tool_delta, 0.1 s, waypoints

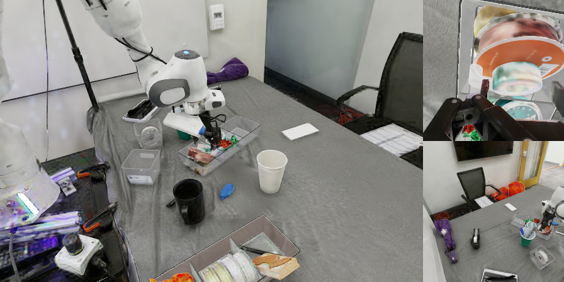R -59 556 779, 7 99 13, -81 -3 59, 74. Camera 617, -4 57 82, 100 6 0

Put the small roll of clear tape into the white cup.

R501496500502501500461
